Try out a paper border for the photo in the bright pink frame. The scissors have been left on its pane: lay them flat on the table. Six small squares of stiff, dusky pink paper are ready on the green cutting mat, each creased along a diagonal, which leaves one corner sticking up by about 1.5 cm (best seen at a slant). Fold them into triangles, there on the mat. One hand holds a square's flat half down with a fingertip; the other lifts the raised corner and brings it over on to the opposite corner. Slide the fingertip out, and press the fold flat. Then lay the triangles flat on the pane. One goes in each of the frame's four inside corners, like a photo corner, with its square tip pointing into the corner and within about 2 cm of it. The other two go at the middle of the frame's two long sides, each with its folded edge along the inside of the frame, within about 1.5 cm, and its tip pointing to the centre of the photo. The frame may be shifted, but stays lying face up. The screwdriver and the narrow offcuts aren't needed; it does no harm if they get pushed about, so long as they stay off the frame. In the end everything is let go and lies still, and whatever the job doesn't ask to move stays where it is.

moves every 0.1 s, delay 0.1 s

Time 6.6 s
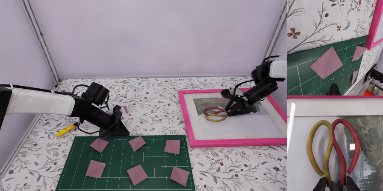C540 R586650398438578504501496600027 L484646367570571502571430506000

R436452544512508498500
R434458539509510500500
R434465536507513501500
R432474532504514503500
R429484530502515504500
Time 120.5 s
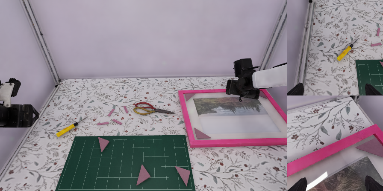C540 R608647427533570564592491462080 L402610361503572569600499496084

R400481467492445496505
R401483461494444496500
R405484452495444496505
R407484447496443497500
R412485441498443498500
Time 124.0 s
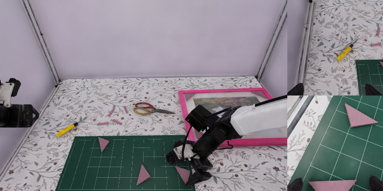C540 R528653332441578478462497592091 L402610361503572569600499496084

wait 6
R502503500498501499500
R503508499495503497500
R504511498496502497500
R504514497496500496500
R504514497496500496500
R503512499497500497500
R502508500
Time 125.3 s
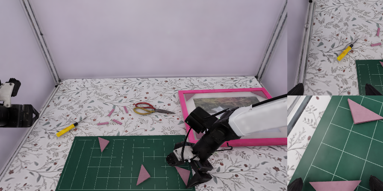C540 R529656331443579476462500593091 L402610361503572569600499496084

R501505500
R501505500
R501505500
R501504500
hold
hold
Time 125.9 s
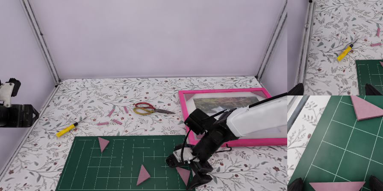C540 R529657331444579475462502593091 L402610361503572569600499496084

hold
hold
R499499501500500500473
R499499501500500500473
R499499500500500500482
hold
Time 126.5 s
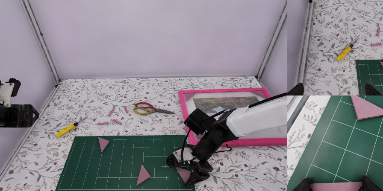C540 R529657331444579475462502592069 L402610361503572569600499496084

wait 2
R496485504504500504506
R493470507508500508500
R492460520510505509500
R491453532512509510500
R494452556511520508500
R498453575510529505500
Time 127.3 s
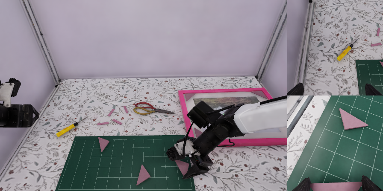C540 R527649335438576483465493593069 L402610361503572569600499496084

R506460589506537502500
R513466596504541500500
R523476597500544499500
R531486595497545499500
R539492591496546499500
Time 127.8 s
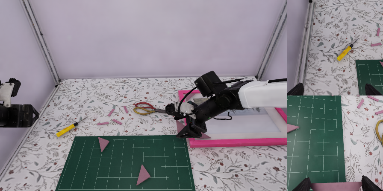C540 R530635368435574515507486599069 L402610361503572569600499496084

R543492589497546500500
R549493587498547501500
R554494585498547502500
R561495583499548503500
R566495581500548504500
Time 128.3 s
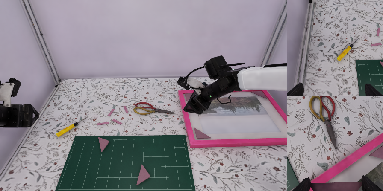C540 R546636398451577541556492583069 L402610361503572569600499496084

R572496577501548504500
R576497574502548505500
R577499567503546505500
R576500560504544505500
R569501549504539504500
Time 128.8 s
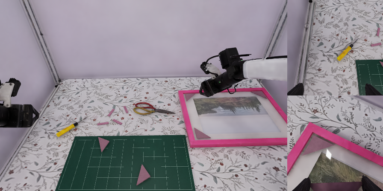C540 R572640424475579556590498543069 L402610361503572569600499496084

R562500542505534503500
R549503532505528502500
R540505525504523501500
R527510517503518500500
R520511513502514499500
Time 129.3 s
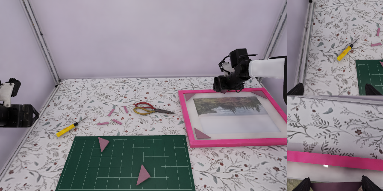C540 R591647434492580559599502511069 L402610361503572569600499496084

R512508509502510499500
R509504509503508498500
R508497510504506498500
R508493510505506498500
R507491510506505498500
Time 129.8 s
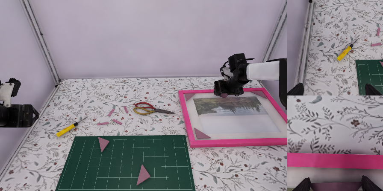C540 R592653433495583555600502505069 L402610361503572569600499496084

R507490511506505498500
R507490511506505498500
R507490510506505498500
R506491510506504498500
R505492508505503498500
R503494505503502499500
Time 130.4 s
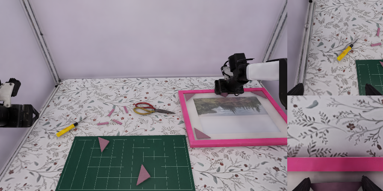C540 R594652435499581559600501501069 L402610361503572569600499496084

R501496502
R500498500
R499498500
R499498500
R499498500
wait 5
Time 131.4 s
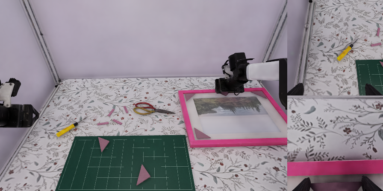C540 R594651436500580560600500500069 L402610361503572569600499496084

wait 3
R499504498
R498507498498499500500
R498510498
R499512498
R499513499
R500513498
R499513499498500500514
R499512499498500500506
R499501500500500500500
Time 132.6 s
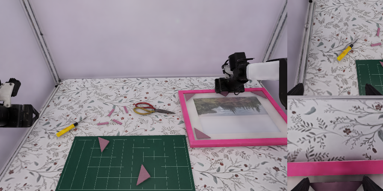C540 R594651436500580560600500500076 L402610361503572569600499496084

R500489502503500500495
R500480503504500501500
R500472504506500501500
R487471501505500502500
R473471499504500503500
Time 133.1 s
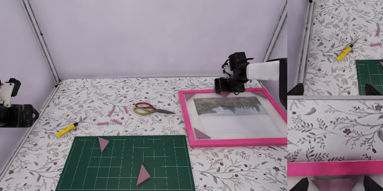C540 R594650437500580561600500500075 L402610361503572569600499496084

R448474491502501506500
R424478484499501508500
R408481473497503509495
R405480467495504509495
R412480460495507509494
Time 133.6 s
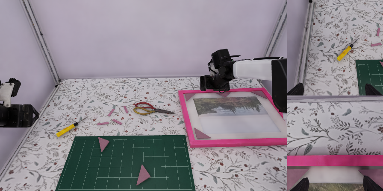C540 R566644431492580559600508503071 L402610361503572569600499496084

R420480456494509508500
R428483450494510507500
R431486446494510506500
R437489441493510505495
R441491438493511504495
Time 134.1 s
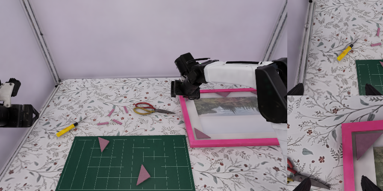C540 R535641414487584553599516499068 L402610361503572569600499496084

R447492435494511502494
R452493432495511501500
R457495429495511500500
R462495428496511499500
R468496428497511498500
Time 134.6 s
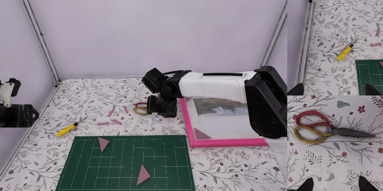C540 R510642387487588546598518493062 L402610361503572569600499496084

R472498428498511497500
R479501426499511496500
R483504426500511495500
R490508430501511494500
R495510434502510493500
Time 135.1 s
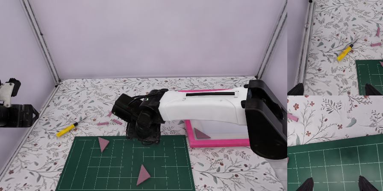C540 R494641357489590543598518487062 L402610361503572569600499496084

R501513446503509492500
R506518455503509490500
R512524468503508489500
R515527476504507488500
R520529486503506487500
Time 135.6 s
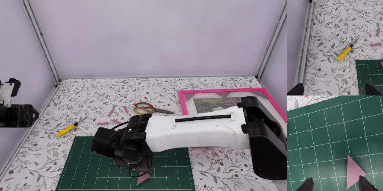C540 R489643335494590544597516482062 L402610361503572569600499496084

R522529492503505486500
R523528498503504486500
R523525501503503487500
R521519501503502489500
R519515501503501490500
